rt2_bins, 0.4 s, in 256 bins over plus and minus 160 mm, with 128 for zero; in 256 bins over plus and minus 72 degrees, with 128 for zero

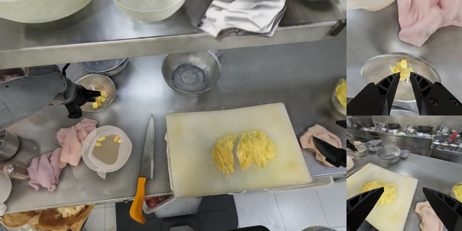R 259 -411 227, 75 32 -58, 40 -92 1, 89. L 538 298 61, 33 -9 -94, 2 100 -9, 30. Camera 110 29 773, 42 -5 -91, -12 -99 0

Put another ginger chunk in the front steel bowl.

0 128 128 128 128 128 128 2 130 128 122 128 128 128 138
